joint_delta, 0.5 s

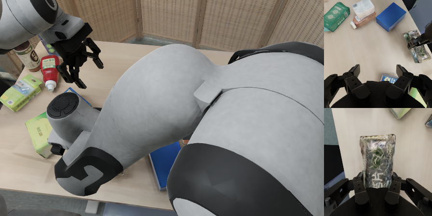R joints 51 23 10 -127 -10 151 -63, 261 236 58, 2 0 -100, 100 -6 2, 54. L joints 8 4 5 -127 -23 115 91, 477 278 210, -14 -40 -90, -94 34 0, 85. Camera -3 -4 812, 54 7 -84, 12 -99 0

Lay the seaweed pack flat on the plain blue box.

R481452520484525463477460 L500500500500500500500501
